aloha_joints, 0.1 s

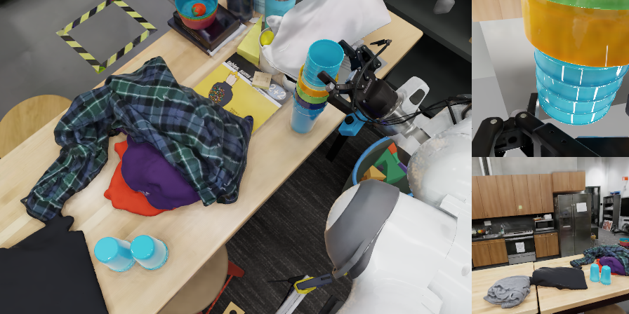R joints -85 50 -1 -91 104 66 -138, 611 317 306, -15 89 42, -99 -16 0, 88. Camera 123 149 909, 30 26 -92, 65 -76 0
[-1.482, 0.878, -0.013, -1.591, 1.821, 1.151, -2.404, 1.00]

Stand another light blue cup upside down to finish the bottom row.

[-1.472, 0.869, -0.008, -1.599, 1.848, 1.189, -2.408, 1.00]
